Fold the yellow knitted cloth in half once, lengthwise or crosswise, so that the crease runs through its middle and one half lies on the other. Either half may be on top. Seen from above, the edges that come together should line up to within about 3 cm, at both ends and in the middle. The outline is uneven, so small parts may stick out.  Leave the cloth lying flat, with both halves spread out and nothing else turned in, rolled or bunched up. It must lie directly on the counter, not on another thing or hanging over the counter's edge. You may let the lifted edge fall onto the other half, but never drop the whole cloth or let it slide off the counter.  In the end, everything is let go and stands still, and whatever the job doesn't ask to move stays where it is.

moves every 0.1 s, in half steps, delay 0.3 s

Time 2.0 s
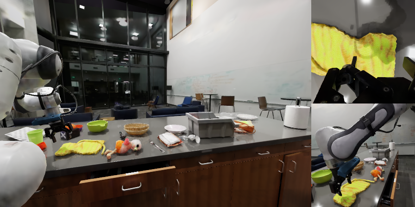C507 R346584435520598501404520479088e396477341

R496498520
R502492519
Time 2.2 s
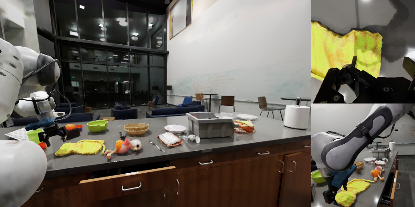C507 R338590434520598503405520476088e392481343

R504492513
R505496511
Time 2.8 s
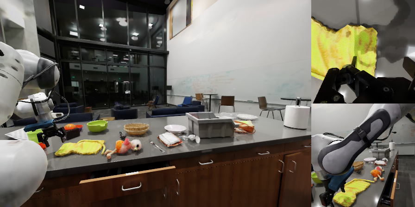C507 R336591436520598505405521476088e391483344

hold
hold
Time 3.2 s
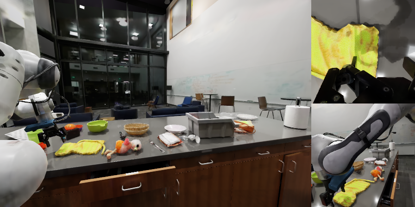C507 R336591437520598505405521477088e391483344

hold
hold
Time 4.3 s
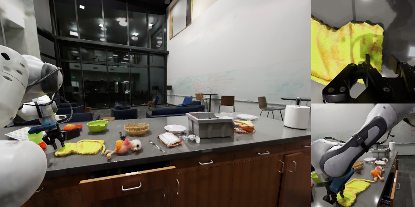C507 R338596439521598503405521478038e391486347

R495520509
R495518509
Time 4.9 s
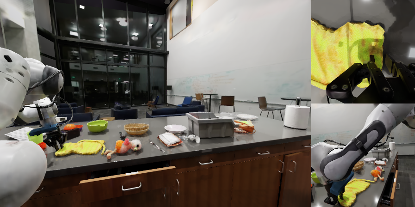C507 R339599439521598502405521478028e391488348

R497512508
R500510504
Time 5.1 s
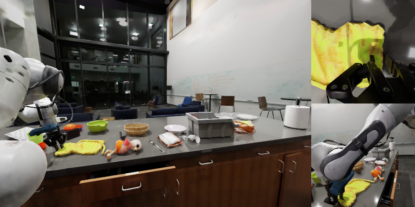C507 R338599439521598503405521478028e391488348

R504506503
R504504503
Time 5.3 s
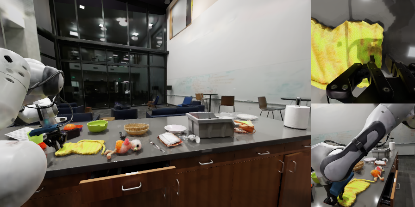C507 R338599439520598503405521478028e391488348

R504502500
R504502500
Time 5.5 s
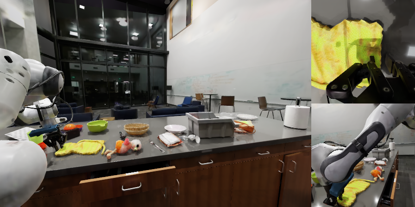C507 R337600440520598504405520478028e390489348

R504502500
hold
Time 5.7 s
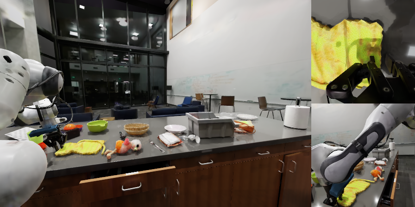C507 R337600440520598504405521478028e390489348

hold
R503500496
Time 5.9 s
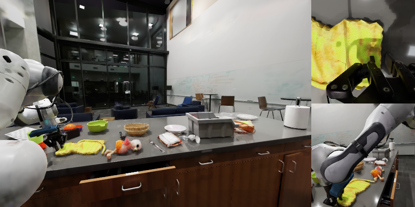C507 R338600440520598505405521478028e390489348

R503500496
R503500496
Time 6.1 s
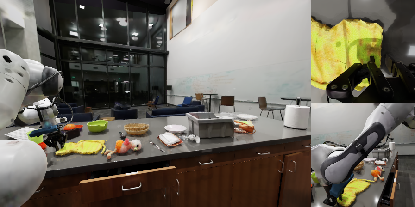C507 R338600440520598505405521478028e390489348

R503500496
R501500497500500500472
R501500497500500500472
R500500496500500500475
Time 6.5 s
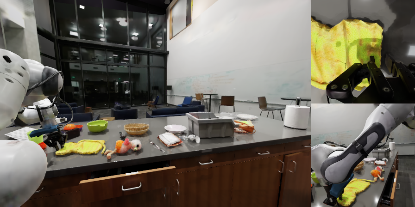C507 R338600440520598505405521478028e390489348

R496498495498500501486
R494496496498500501491
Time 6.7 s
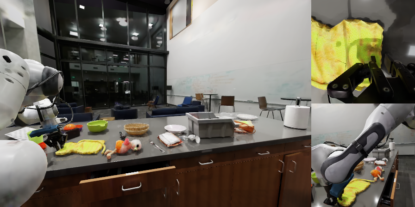C507 R338600440521598505405521478019e390489348

R494496496498500501491
R494496496498500501491
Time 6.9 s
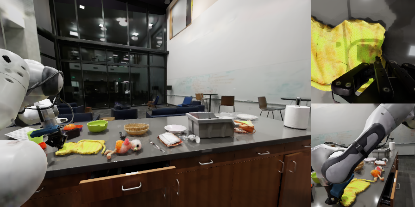C507 R339601440521598505405521478008e390489348

R494496496
R494496496
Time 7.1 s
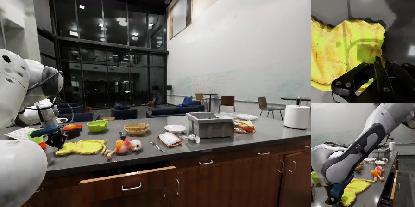C507 R339601440521598505405521478008e390489348

R494496496
R494496496
R494492496
R496488495
R496476497
R499464498
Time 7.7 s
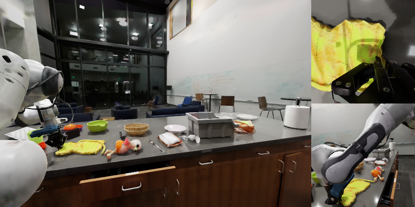C507 R338601440521598505405521478008e390489348

R504448498500504500491
R507436501
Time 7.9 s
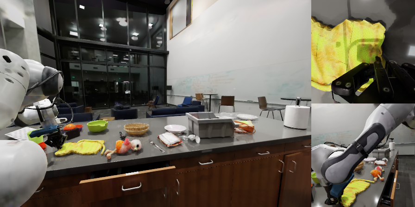C507 R338601440520598505405521478008e390489348

R509444500
R509456500
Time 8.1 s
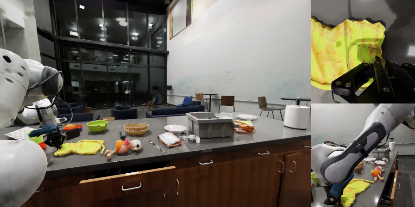C507 R337600440520598505405521477008e390488348

R508472498
R508482498
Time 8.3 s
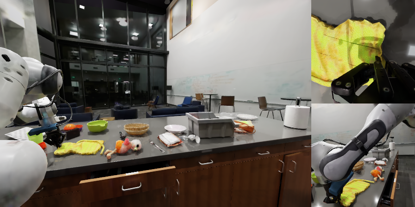C507 R337597440521598505405521478008e390487347

R508486498
R508486498
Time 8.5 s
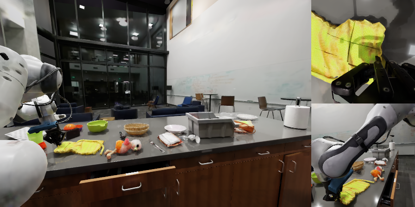C507 R337594440521598506405521478008e390486346

R508486498
R506488499
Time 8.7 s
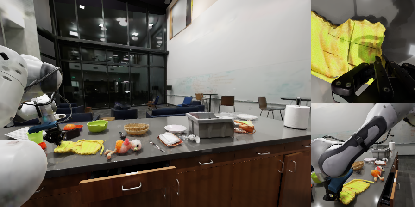C507 R337594440521598505405521478008e391486346

R504490500
R502496499
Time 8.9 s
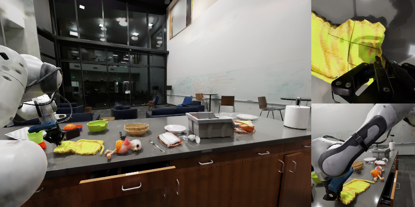C507 R338594440521598505405521479008e391486346

hold
hold
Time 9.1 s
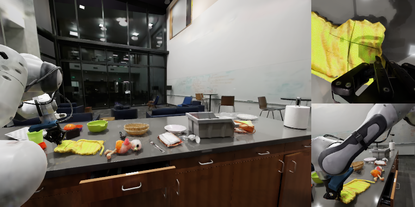C507 R338592440520598504404521479008e391485346

R500504500
R500504500
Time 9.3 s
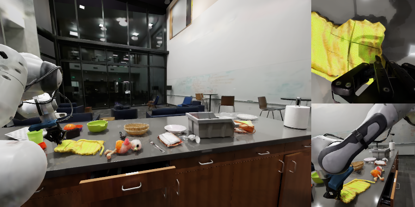C507 R338592440520598504404521480008e391485346

R500504500
R500504500
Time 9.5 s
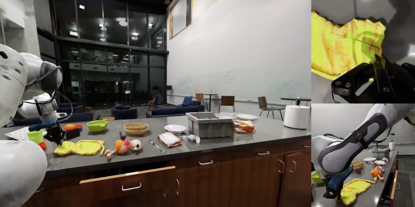C507 R338592440520598504404521480008e391485346

hold
hold
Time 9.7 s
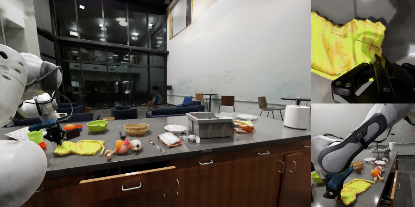C507 R338592440520598504404521480008e391485346

hold
hold
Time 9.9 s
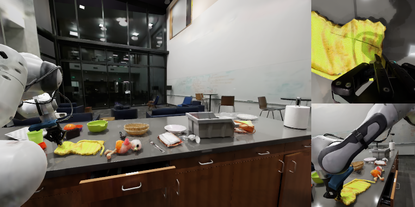C507 R338592440520598504404521479008e391485346

hold
hold
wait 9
